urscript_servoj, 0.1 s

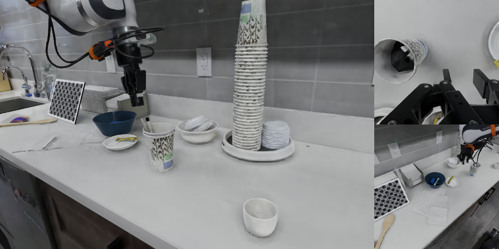R joints 17 21 -14 -97 -8 110 23, 624 2 175, -11 -20 -97, 27 94 -22, 36. Camera 138 -575 349, 74 59 -33, 60 -79 -5
servoj([0.2903, 0.3606, -0.2432, -1.6846, -0.1336, 1.9209, 0.4088])
rq_move(149)

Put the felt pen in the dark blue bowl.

servoj([0.2758, 0.1769, -0.2664, -1.9158, -0.2881, 2.0589, 0.2143])
rq_move(150)
